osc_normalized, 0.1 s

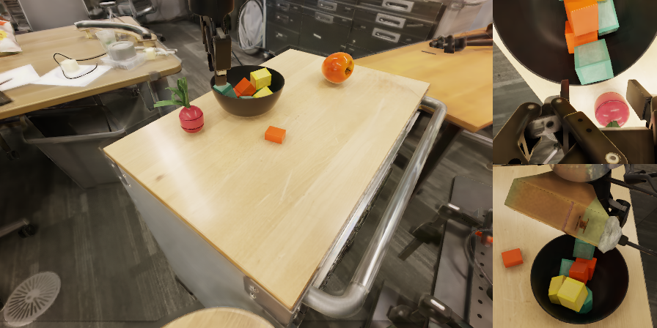R 712 59 102, 8 -3 -100, -84 53 -8, 60. Camera 359 392 313, 46 -54 -70, -78 -63 -2

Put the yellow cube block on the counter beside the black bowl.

[-0.024, -0.082, 0.021, -0.013, -0.021, 0.008, -0.36]
